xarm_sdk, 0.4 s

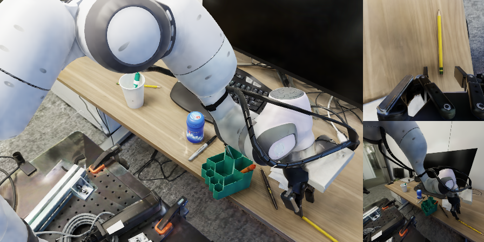R 591 -335 44, 0 -39 -92, -100 1 -1, 52. Camera 71 -407 817, 48 49 -73, 70 -71 -1
arm.set_servo_cartesian([590.7, -334.6, 44.0, -179.5, -23.1, -90.9])
arm.set_gripper_position(503)

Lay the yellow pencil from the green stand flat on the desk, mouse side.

arm.set_servo_cartesian([585.4, -335.3, 120.9, -180.1, -23.2, -90.6])
arm.set_gripper_position(849)
